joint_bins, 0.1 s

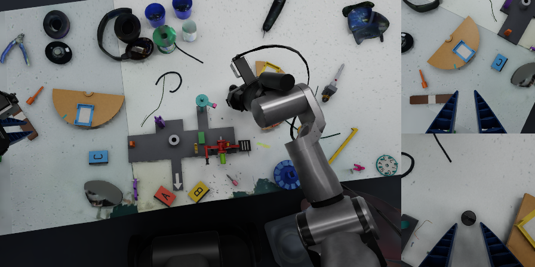R joints -30 -25 13 -75 -33 62 -101, 498 -200 34, 43 20 -88, 42 -91 -1, 37. L joints -37 77 -36 -80 -78 -66 -33, 416 364 178, 21 -35 -91, -86 -50 0, 25. Camera 241 -57 859, 17 -2 -99, -11 -99 0

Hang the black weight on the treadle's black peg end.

128 128 128 130 126 125 126 94 128 128 128 128 128 128 128 63
